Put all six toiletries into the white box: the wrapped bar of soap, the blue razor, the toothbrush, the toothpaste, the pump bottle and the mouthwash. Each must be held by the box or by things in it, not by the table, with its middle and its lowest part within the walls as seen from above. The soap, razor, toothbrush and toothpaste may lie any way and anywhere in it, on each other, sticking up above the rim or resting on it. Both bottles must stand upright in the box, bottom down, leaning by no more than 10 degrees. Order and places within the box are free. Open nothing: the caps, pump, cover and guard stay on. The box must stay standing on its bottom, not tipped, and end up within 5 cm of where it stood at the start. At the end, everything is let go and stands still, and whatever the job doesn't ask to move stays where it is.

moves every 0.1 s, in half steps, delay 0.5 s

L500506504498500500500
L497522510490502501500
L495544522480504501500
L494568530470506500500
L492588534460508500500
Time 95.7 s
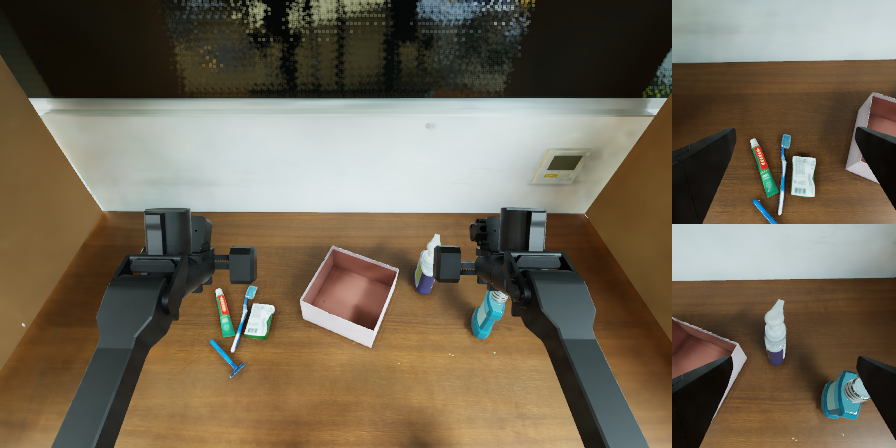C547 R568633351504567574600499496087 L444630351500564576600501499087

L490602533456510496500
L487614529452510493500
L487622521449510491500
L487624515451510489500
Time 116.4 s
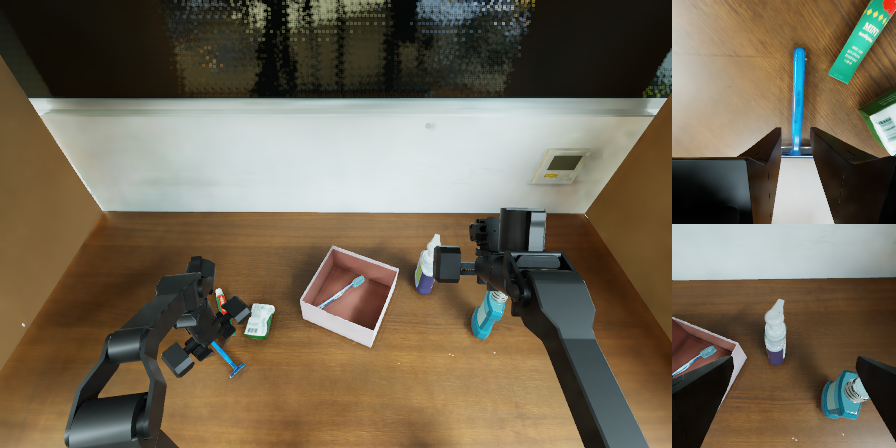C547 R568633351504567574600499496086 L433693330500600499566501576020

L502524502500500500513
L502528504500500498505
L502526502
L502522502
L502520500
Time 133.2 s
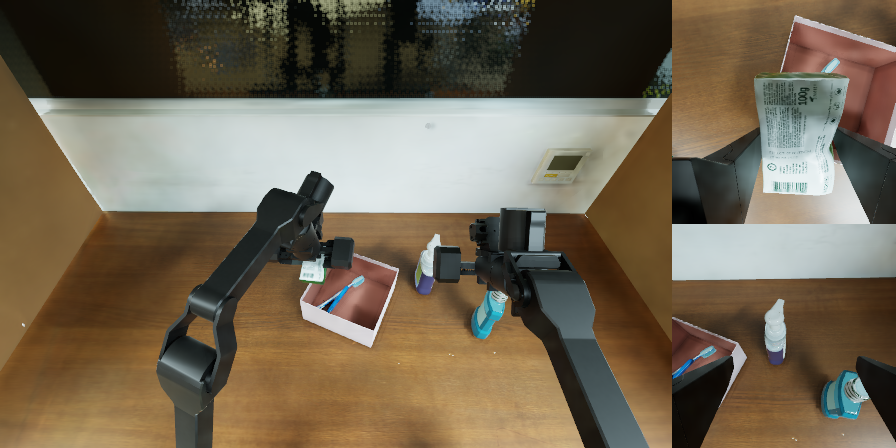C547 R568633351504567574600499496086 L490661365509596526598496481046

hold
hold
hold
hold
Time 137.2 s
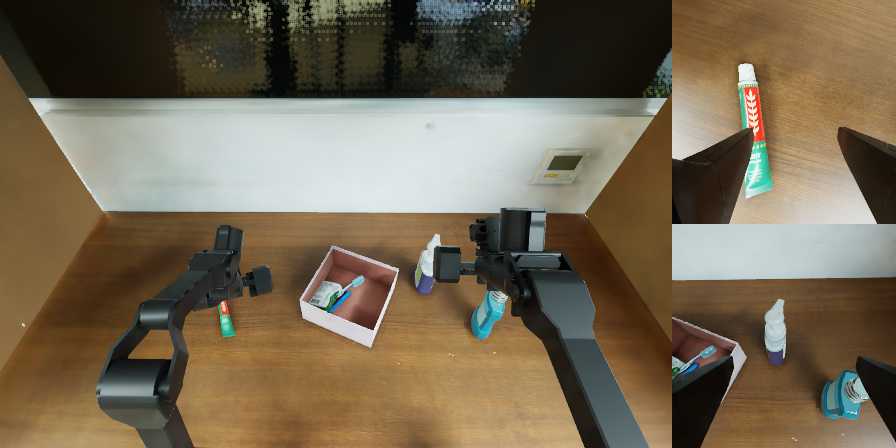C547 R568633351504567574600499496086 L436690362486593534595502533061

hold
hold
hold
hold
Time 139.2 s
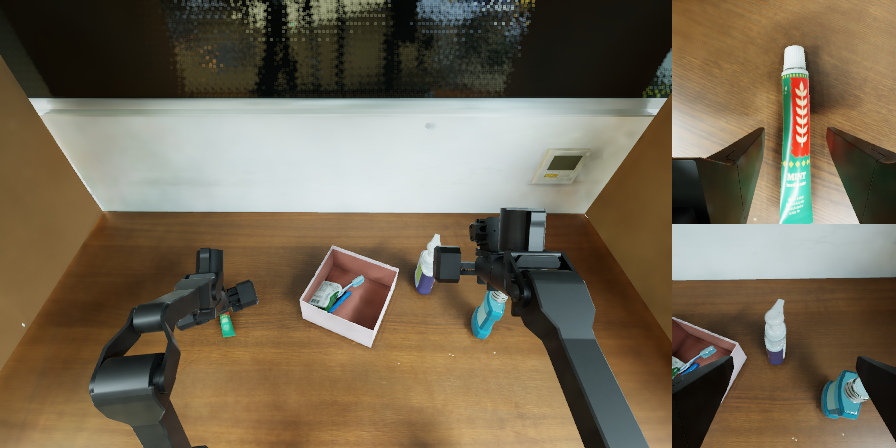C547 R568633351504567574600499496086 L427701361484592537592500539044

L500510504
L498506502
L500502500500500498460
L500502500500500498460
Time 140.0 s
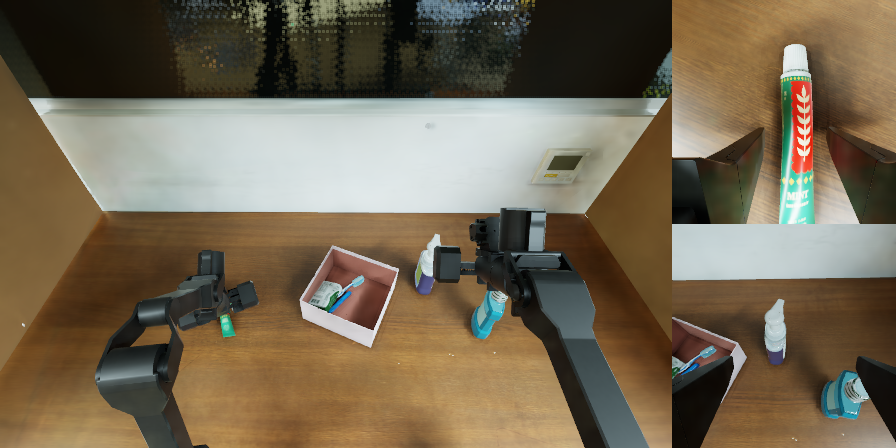C547 R568633351504567574600499496086 L426704362484592537592500539037

L500490498
L500476498
L500480500
L498490502
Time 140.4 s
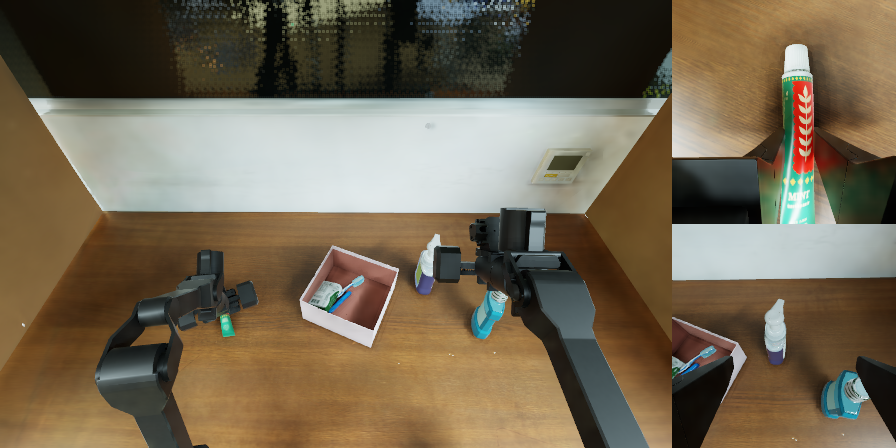C547 R568633351504567574600499496086 L426704362485592537592500539016

hold
hold
hold
L506496508
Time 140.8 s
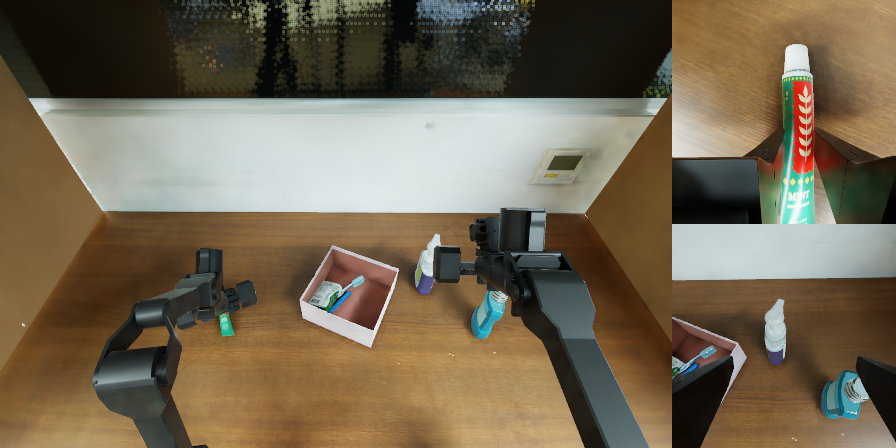C547 R568633351504567574600499496086 L426702362485592537592500539016

L523488521500508500490
L546476536498520500490
L571466550498532500490
L591454557498540500490
L611448556496544500490
L627442549494548500490
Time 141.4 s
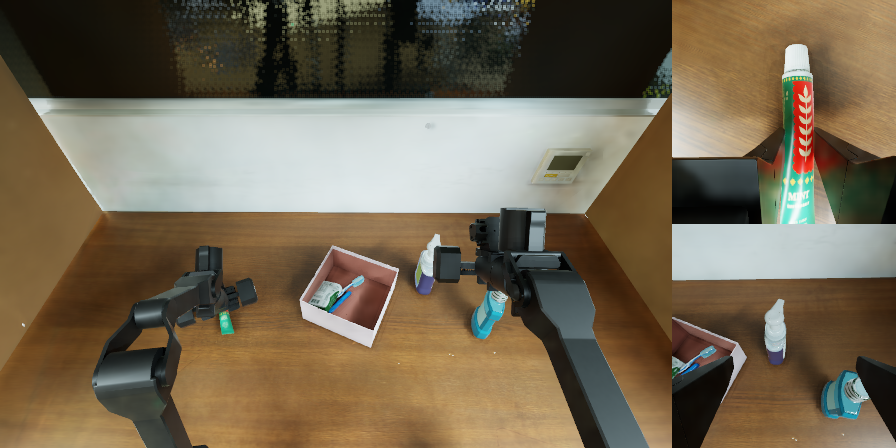C547 R568633351504567574600499496086 L427701363485592537593500538016

L636438541496550500490
L642438527496550502490
L639438511496550502490
L630442497496546500490
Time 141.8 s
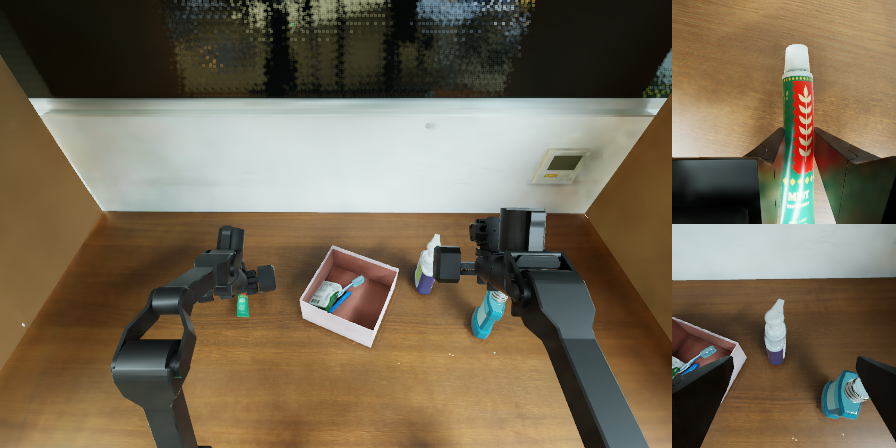C547 R568633351504567574600499496086 L442694373494592538599500516015

L615452486496542500490
L595460483498534500490
L569470482498526500490
L539482488498516500490
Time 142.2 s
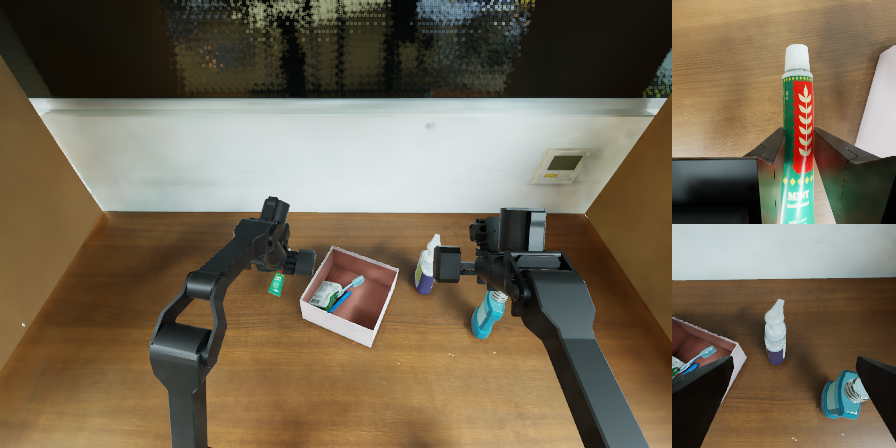C547 R568633351504567574600499496086 L470682380506594535598501482015

L514494495500506500490
hold
hold
hold
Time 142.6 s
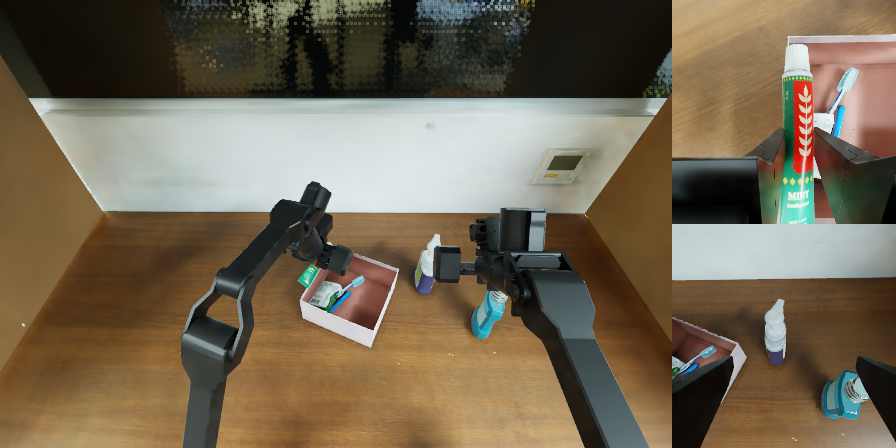C547 R568633351504567574600499496086 L492673378515594530590499456015

hold
hold
hold
hold
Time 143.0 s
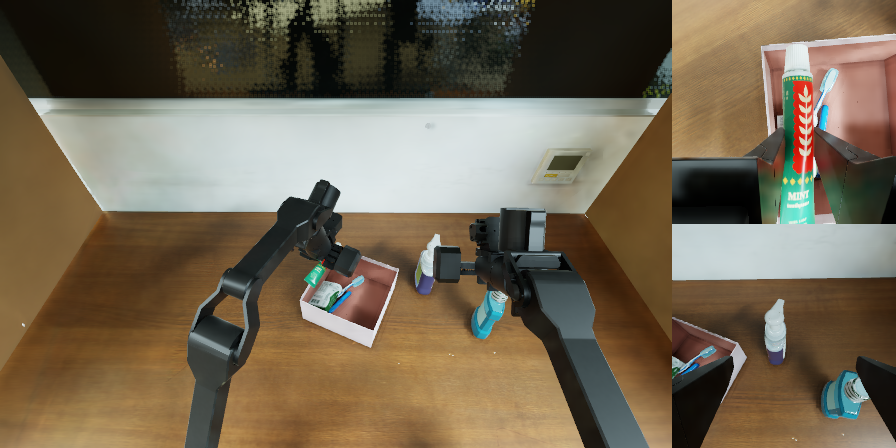C547 R568633351504567574600499496086 L495672377517594529587499451015

hold
L514540503494500502490
L540618504482500507490
L546640500480500509490
L526586497488500507490
L504516502
L498492506
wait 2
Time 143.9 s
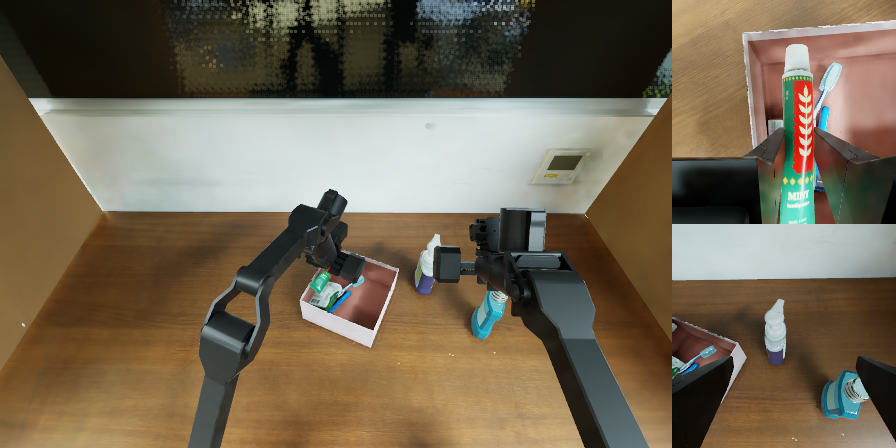C547 R568633351504567574600499496086 L499685377514596522587498451015

hold
hold
L500498498500500500514
L502496500500500500514
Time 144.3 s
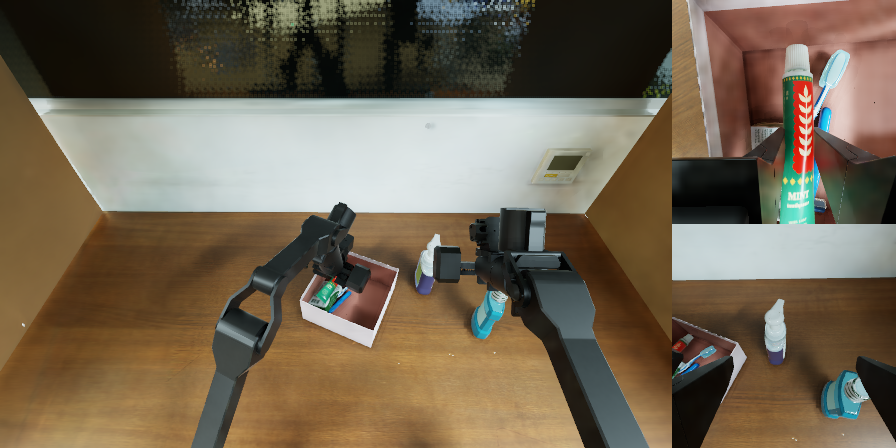C547 R568633351504567574600499496086 L501692377513597519587498452015

L500498500500500500513
hold
hold
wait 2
L484454509506500496500
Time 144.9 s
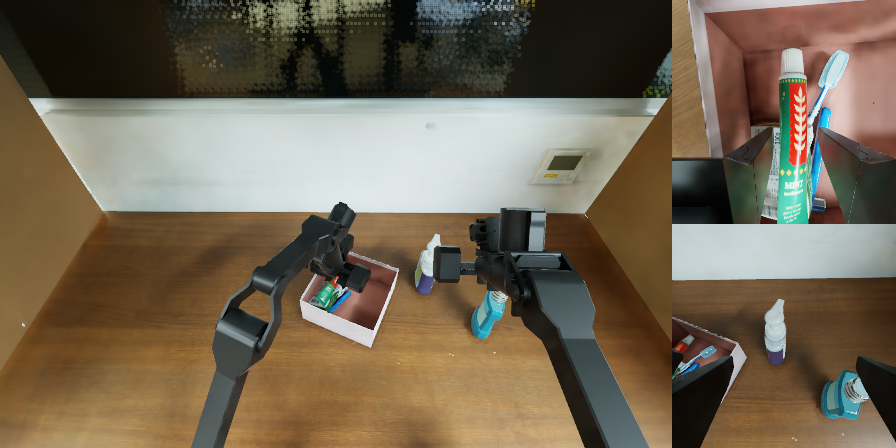C547 R568633351504567574600499496086 L501691377513597520587498451030

L445352519522500491500
L411272517537500488500
L418300502534500490500
L460406496516498495500
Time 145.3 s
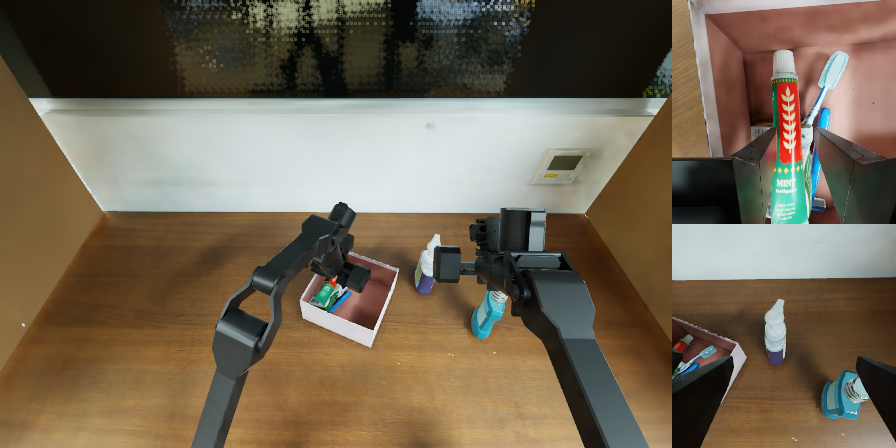C547 R568633351504567574600499496086 L501691377513597520587499451027

L496486496
L502506500
hold
hold
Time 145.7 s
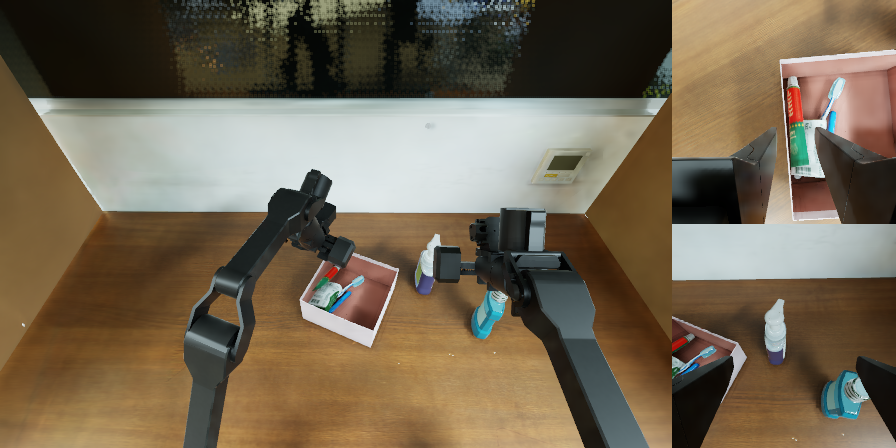C547 R568633351504567574600499496086 L490661380518592535587501451027

hold
hold
L476500507500494500500
L413500527500476500500
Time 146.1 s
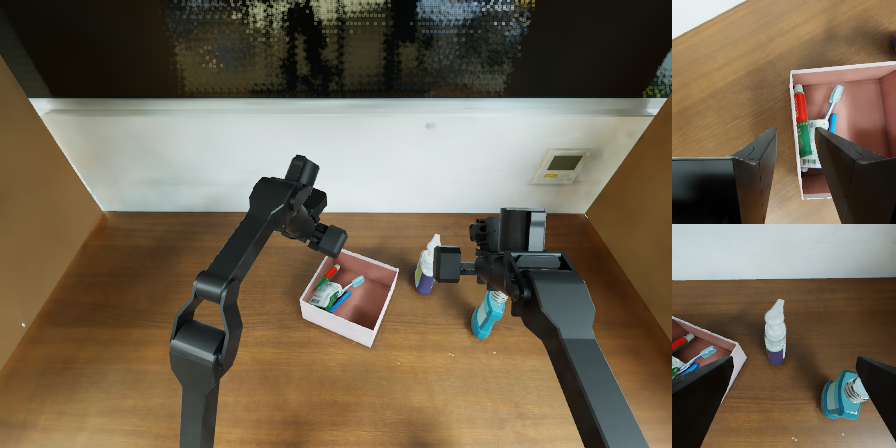C547 R568633351504567574600499496086 L487655380519590538587502451027

L344500538498456498500
L306500536496446496500
L315500522498450498500
L372498509500466498500
L448500501498486500500
L494500500
L506500500
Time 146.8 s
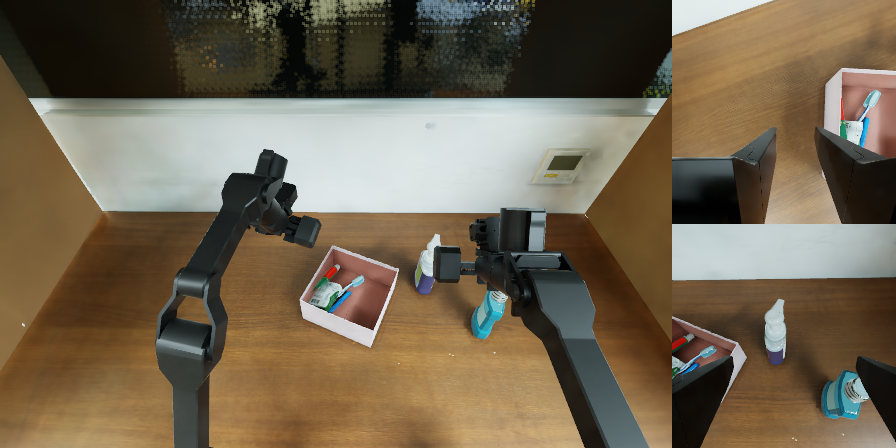C547 R568633351504567574600499496086 L466654385512591540595500470027

hold
hold
hold
hold
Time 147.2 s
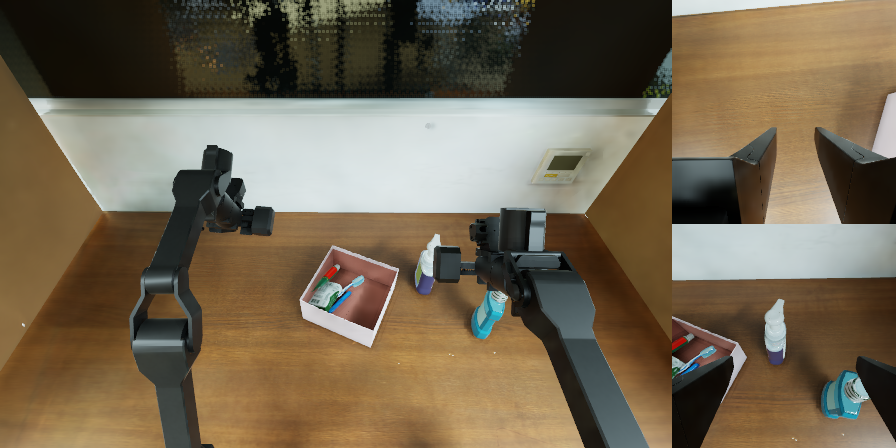C547 R568633351504567574600499496086 L445654387504591541600500490027

R499512514498496500500
R494544546488486499500
R490584579480476497500
R487614591476468497500
R490614579480472499500
R495580552488480499500
R499532522496492500500
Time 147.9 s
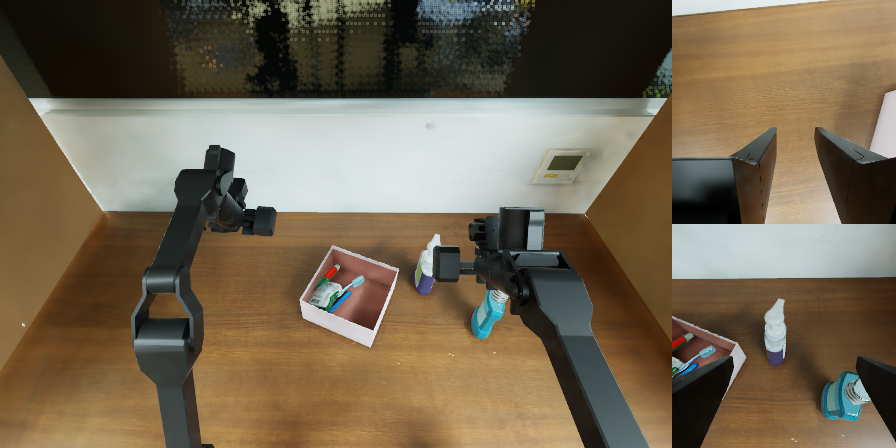C547 R568635353503569573600498498086 L445654387504591541599500490027

R500504504
hold
hold
hold
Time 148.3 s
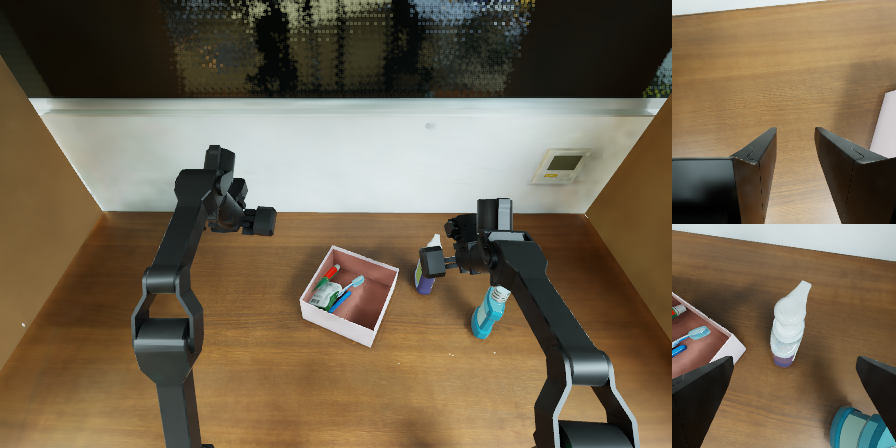C547 R566656368490578561598498517086 L445654387504591541599500490027

hold
R497522522
R488572569
R481616599
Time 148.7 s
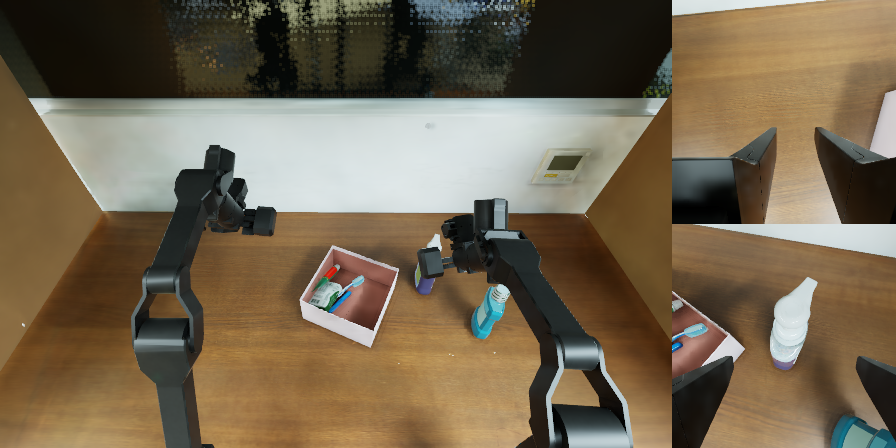C547 R565658370489579560598498520086 L445654387504591541599500490027

R480608581
R492554536
R499508510
hold
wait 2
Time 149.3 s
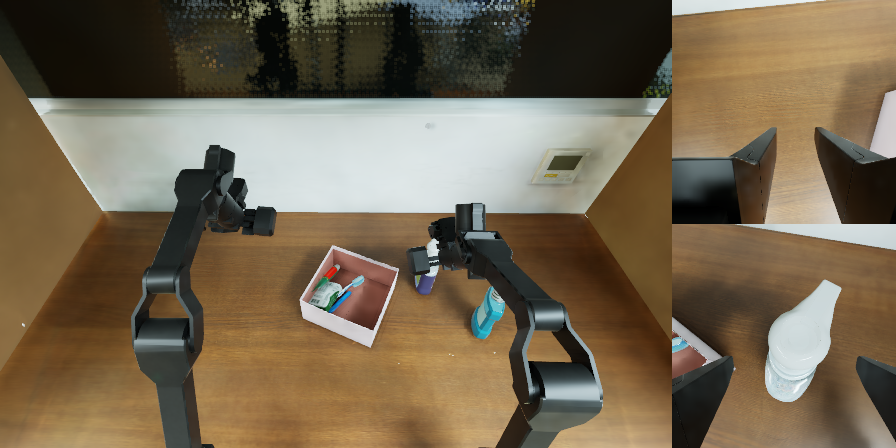C547 R563674382489579560598499520086 L445654387504591541599500490027

hold
hold
R500500500500498500460
R500498500500498500460
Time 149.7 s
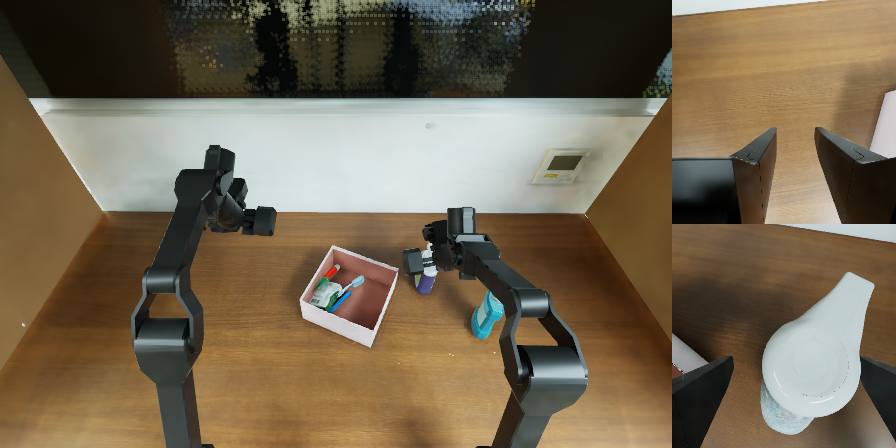C547 R562678385489579560598499519086 L445654387504591541599500490027

R502500500500500500460
R500502500498500500460
R500502500498500500460
R500500500500500500461
R500500500500500500461
R500500500500500500461
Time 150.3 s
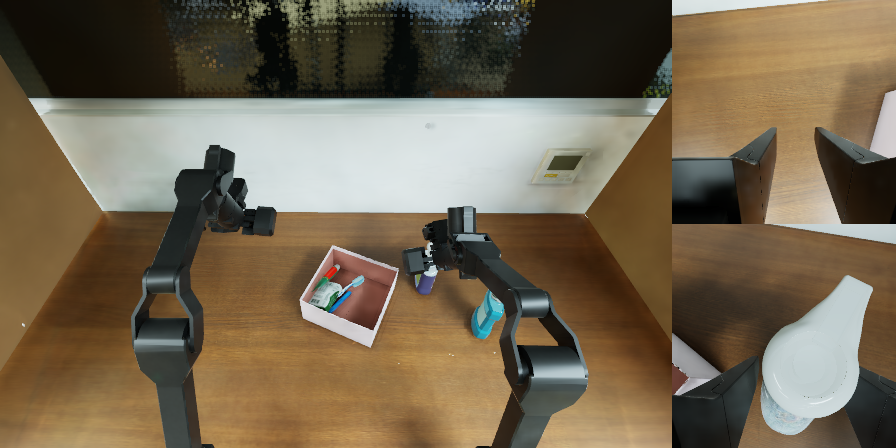C547 R562678385489579560598499520046 L445654387504591541599500490027

R502488500
R500478500
R498480500
R498486502
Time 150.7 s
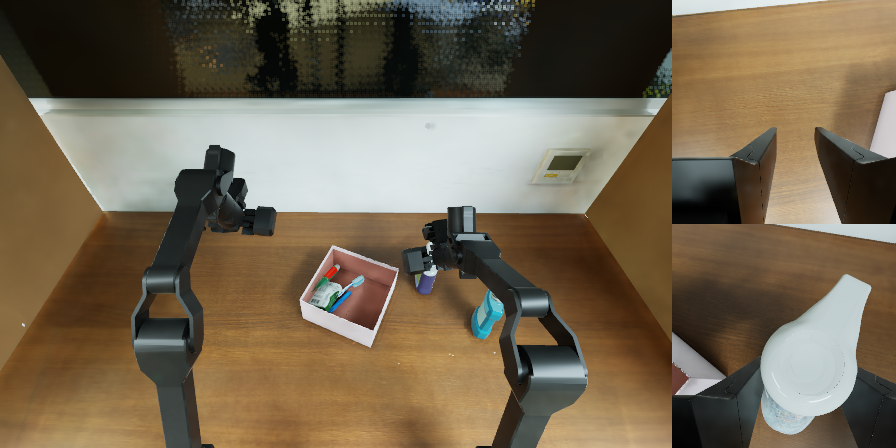C547 R562678385489579560598499520040 L445654387504591541599500490027

R500492502
R500494502
R500494502
R500494502
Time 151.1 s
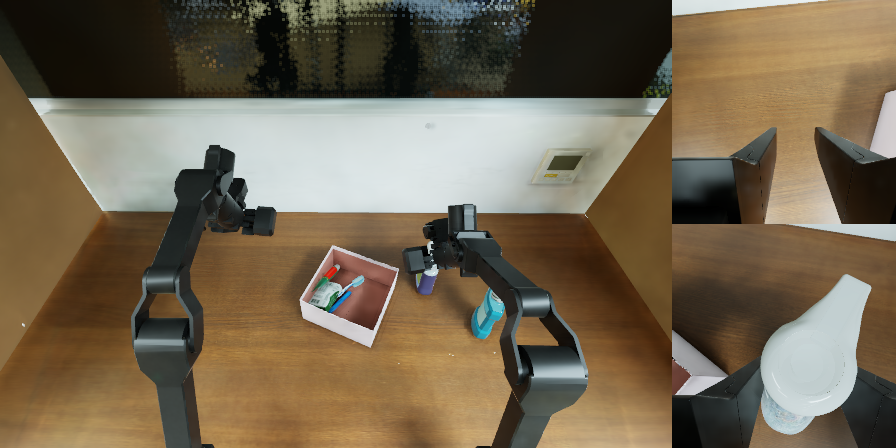C547 R562677385489580559598499520040 L445654387504591541599500490027

R500496502
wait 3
R494484494
R475446481
R460406460
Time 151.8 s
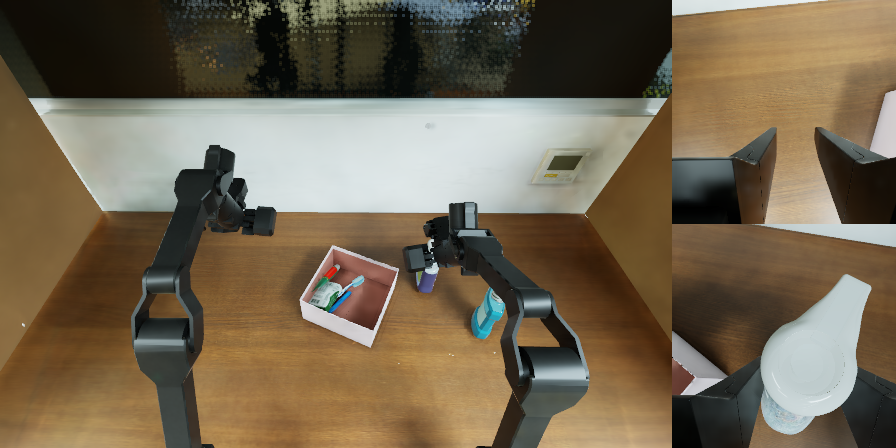C547 R562675385489580559598499520040 L445654387504591541599500490027

R451386444500504500490
R457396440
R474432453
R493472478
R500496496
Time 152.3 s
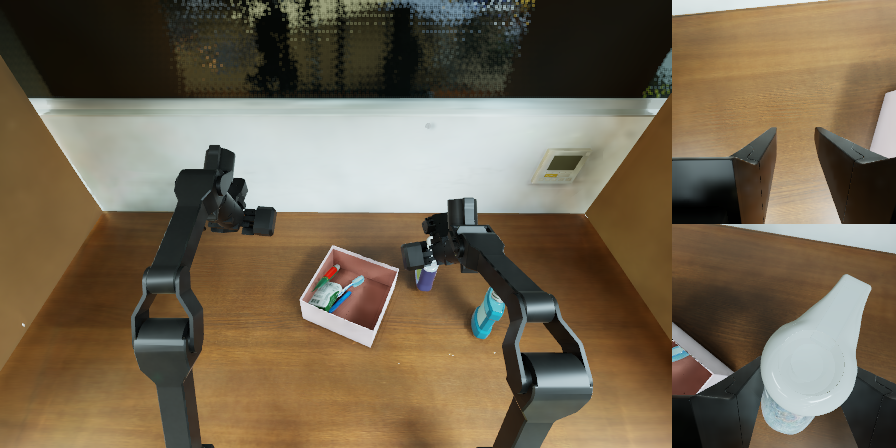C547 R559668383489580560598499520040 L445654387504591541599500490027

hold
hold
hold
R502504500
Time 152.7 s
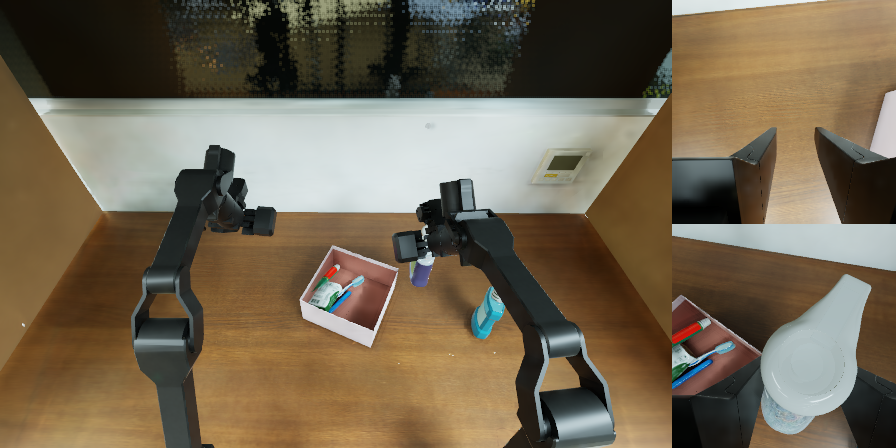C547 R552650374490579560598499518040 L445654387504591541599500490027

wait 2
R468502498
R396502493498500500490
R339498482
R359498475500500502490
R433500485
R490500499
R504500502
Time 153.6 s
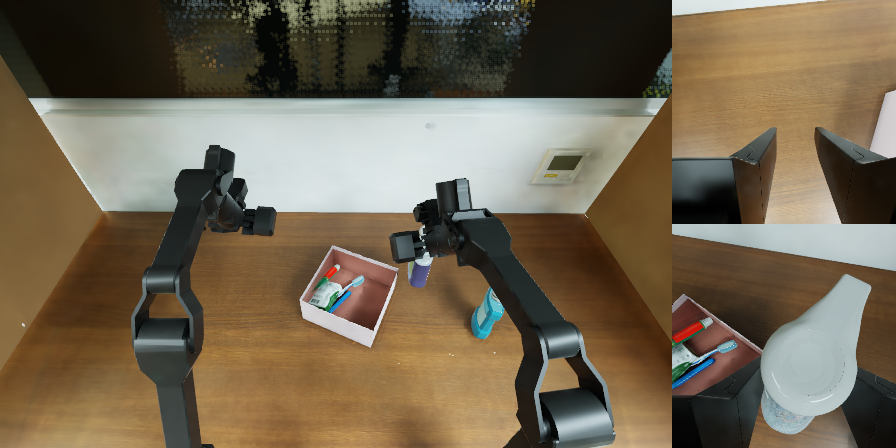C547 R547650373491580560598498518040 L445654387504591541599500490027

hold
hold
hold
hold
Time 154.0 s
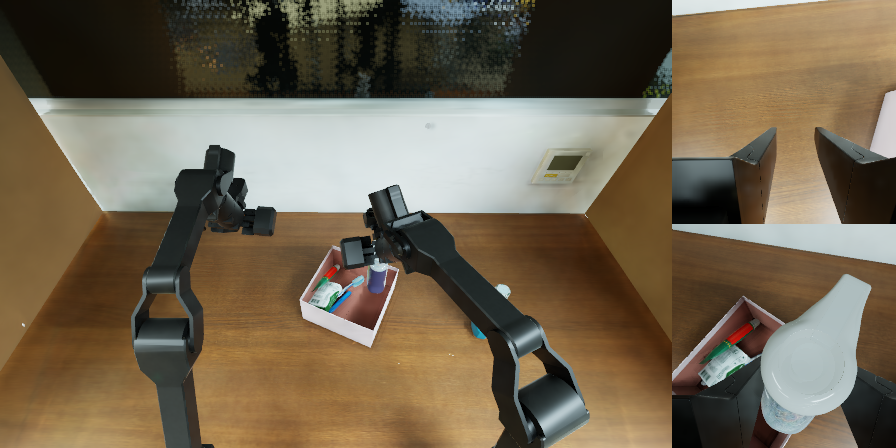C547 R525651370490580560598499518040 L445654387504591541599500490027

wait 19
R498514504
R493554512
R493598516500502500490
R495624512
R498614504500504500490
R502578500
R500532498
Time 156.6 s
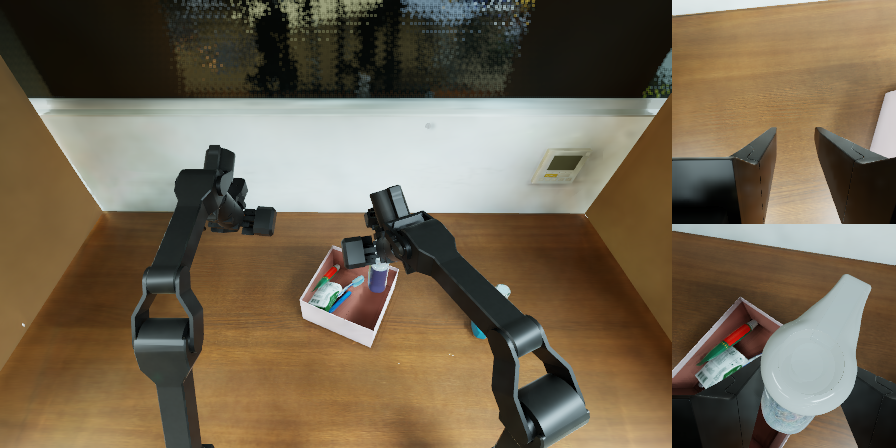C547 R526652371490579560598499518040 L445654387504591541599500490027

R500506500
hold
hold
hold
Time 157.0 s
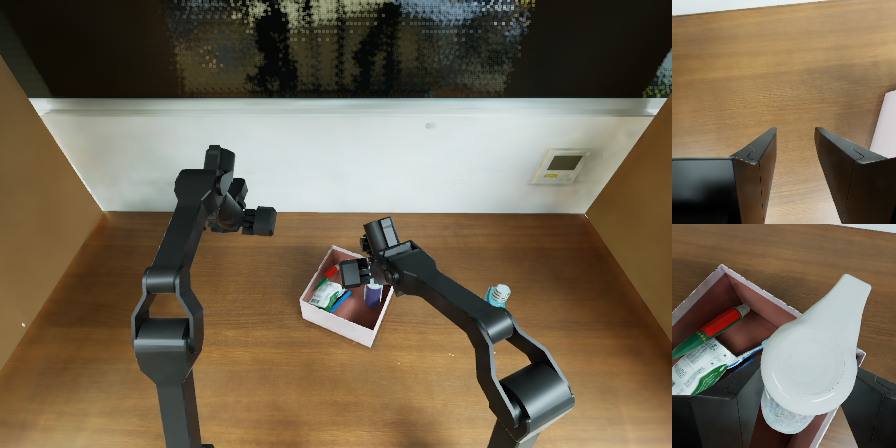C547 R525674372491580560599499517040 L445654387504591541599500490027

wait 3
R500504502
R500508502
R500508502
R500508500
R500504498500500498539
R500498500500500498539
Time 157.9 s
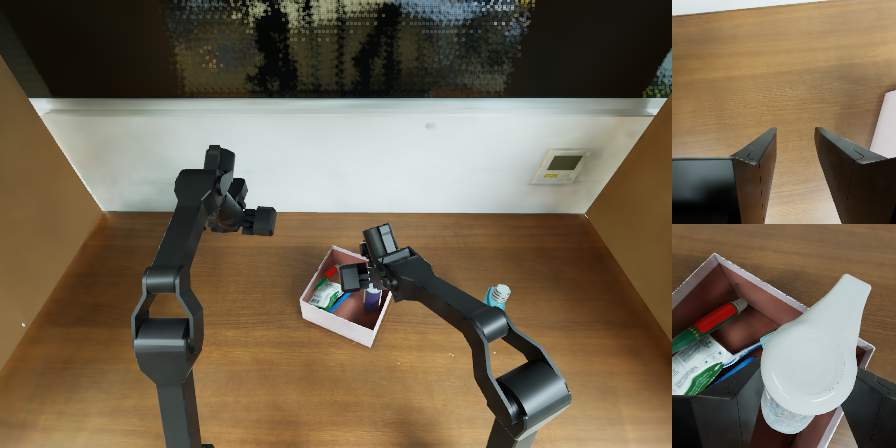C547 R525676372491579560599499516040 L445654387504591541599500490027

R500500498500500500537
R500500498500498500516
R502504498
hold
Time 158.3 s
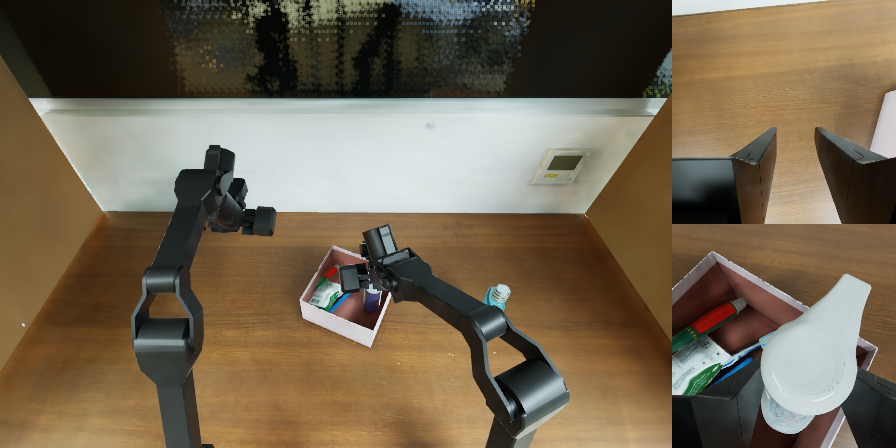C547 R525677372491579560599499516040 L445654387504591541599500490027

hold
R502504498
hold
hold
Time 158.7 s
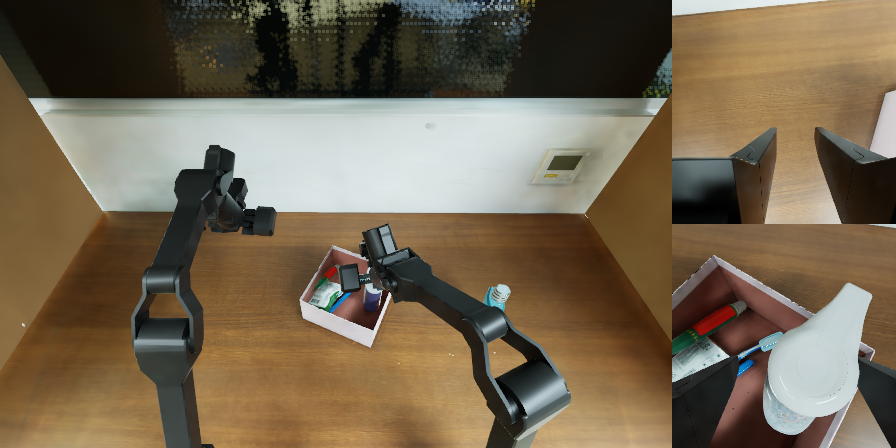C547 R525677372492579561599498516078 L445654387504591541599500490027

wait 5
R501478486
R505430452
R512398421498502502500
R510412429
R508458466
R502490492
hold
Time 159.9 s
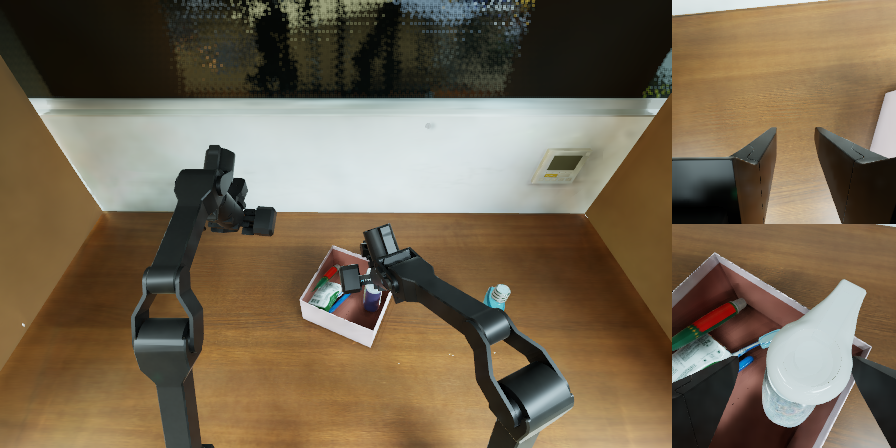C547 R525674370491579561599498517078 L445654387504591541599500490027

hold
hold
hold
hold
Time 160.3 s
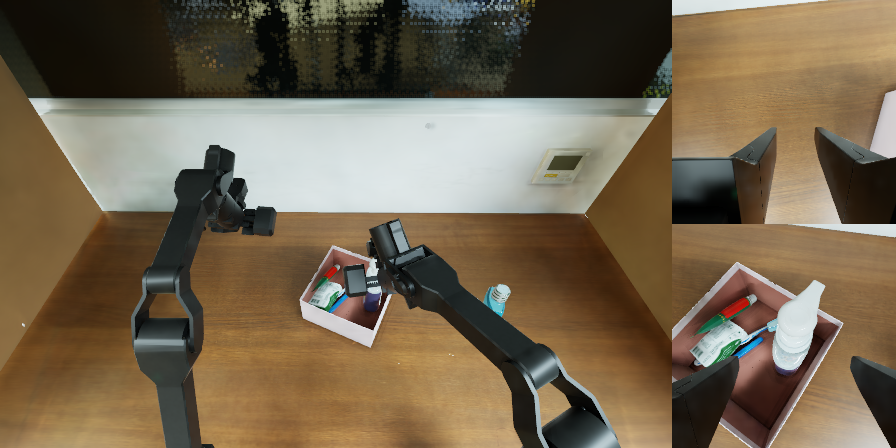C547 R527660360491579560599499516078 L445654387504591541599500490027

hold
R518496503500502500500
R562494505500512500500
R616488502500526500500
R662486492500536500500
R685484474500542498500
R690486454500544498500
R673490439500544500500
R645496430500538500500
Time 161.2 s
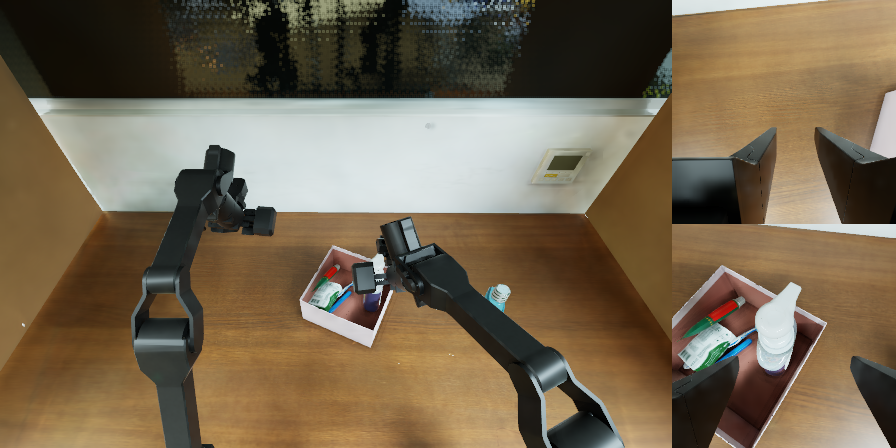C547 R535659360495579561600499510078 L445654387504591541599500490027

R605496438500530500500
R564498459500520500500
R525498483500508500500
R506502496
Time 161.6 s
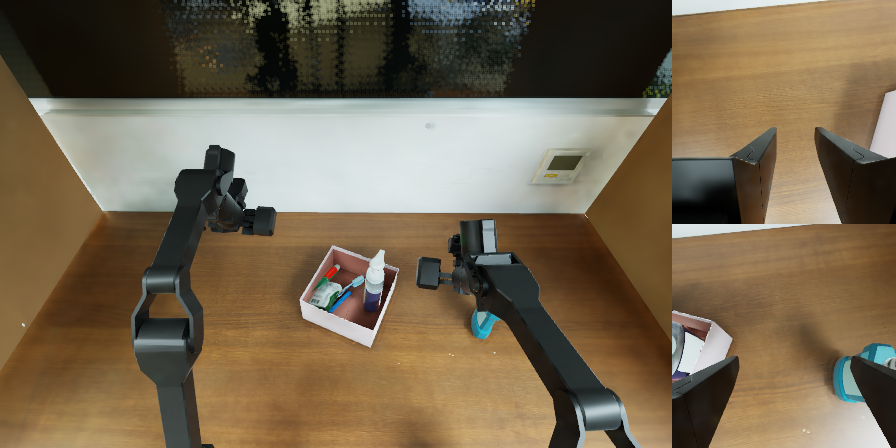C547 R571656354514579560598498480078 L445654387504591541599500490027

hold
hold
hold
hold
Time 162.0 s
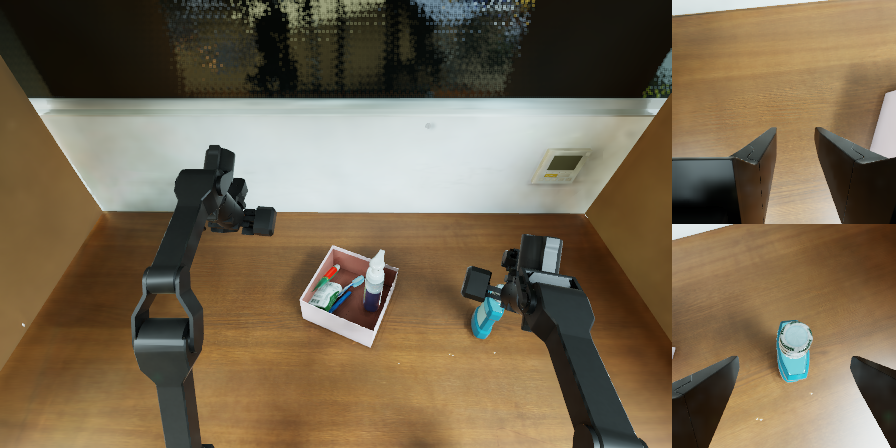C547 R590655344524579556593498462078 L445654387504591541599500490027

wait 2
R503514512
R512546539
R519574555
R516566545
R507534520
R502508504
hold
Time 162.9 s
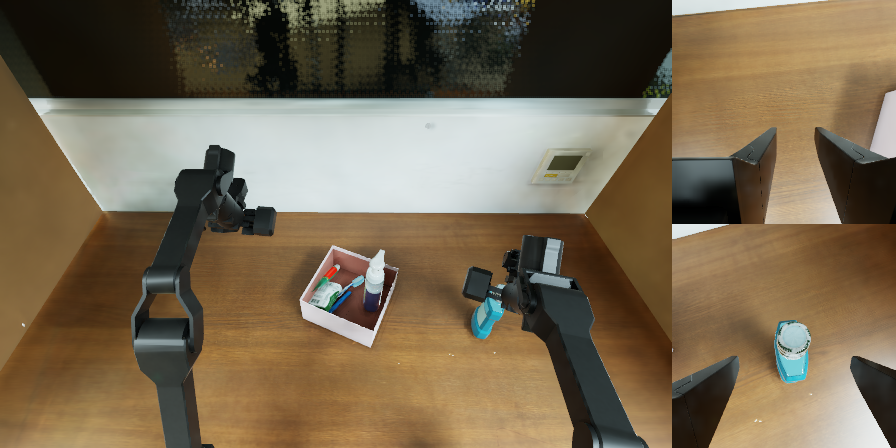C547 R591658345524579556593499462078 L445654387504591541599500490027

hold
hold
hold
hold
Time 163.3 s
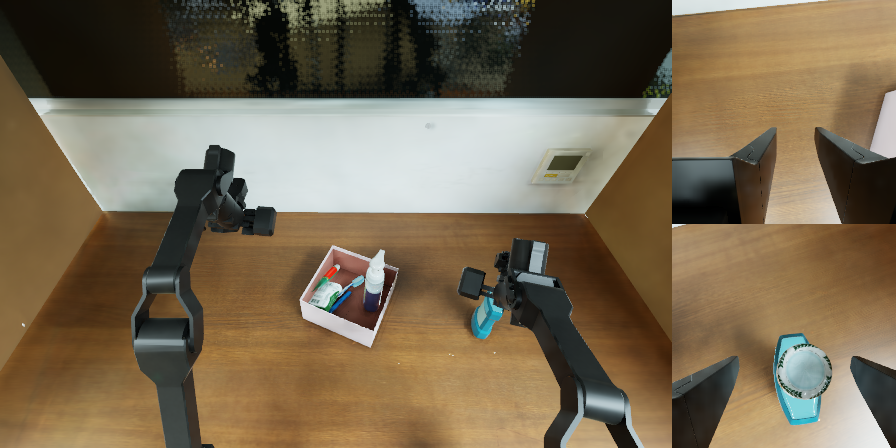C547 R593668352524579556593499462078 L445654387504591541599500490027

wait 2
R500500500500498500460
R500500500500500500460
R498502500500500500460
R498500502500500500460
R500500500500500500471
R500500500500500500473
R500502500500500500474
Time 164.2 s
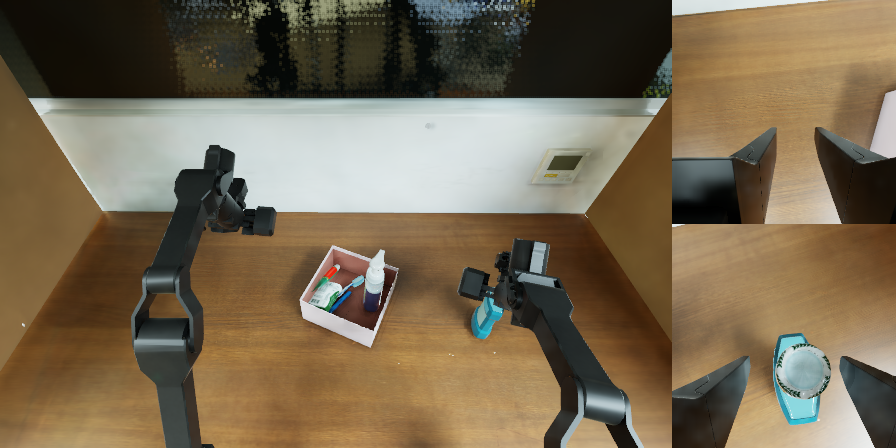C547 R593668352524579556593499463052 L445654387504591541599500490027

R500500500500500500474
R502486500
R500474500500498498490
R500480500
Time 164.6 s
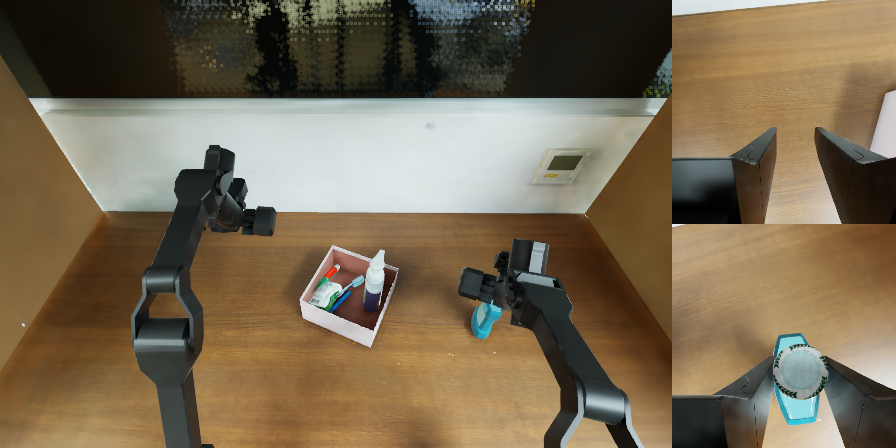C547 R593668352524579557593499463027 L445654387504591541599500490027

R500490502
R500496502
hold
hold
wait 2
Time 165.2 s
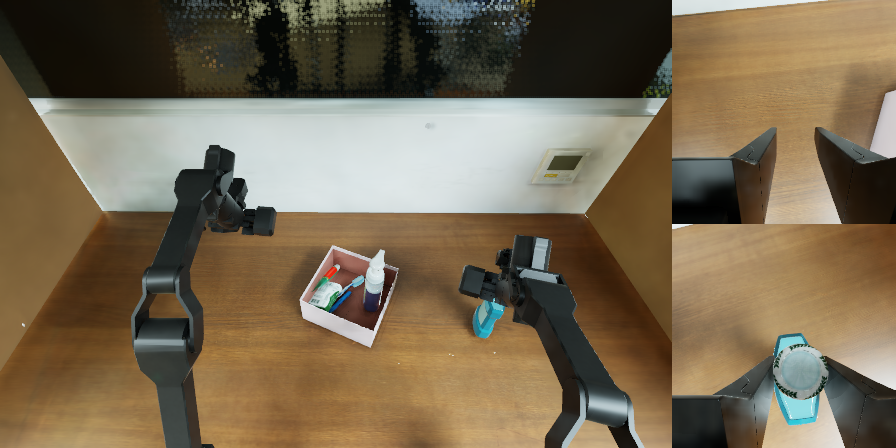C547 R593665352524580556593498463027 L445654387504591541599500490027

R500496500
R488488503502496500490
R458466508502486500490
R420442510500474500490
R388418502500464500490
R371406487500458500490
R370404471500458500490
R386414460498460500490
R412434457498468500490
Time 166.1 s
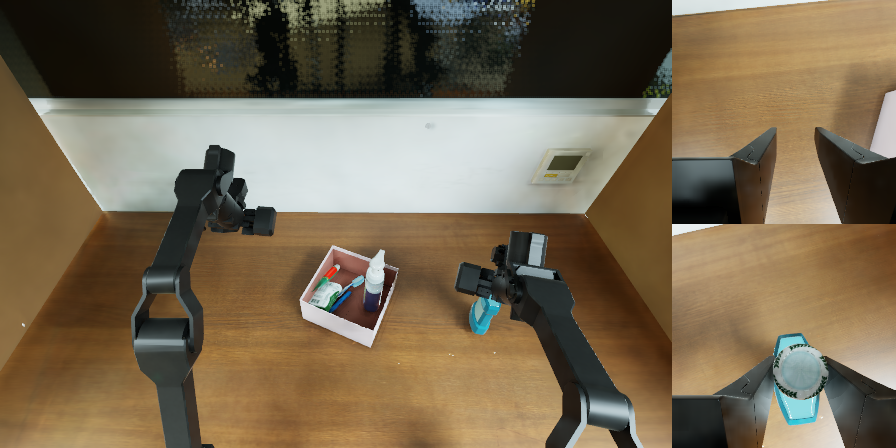C547 R588661353520579558595498469027 L445654387504591541599500490027

R448458469500480500490
R479484487500492500490
R496498498
hold
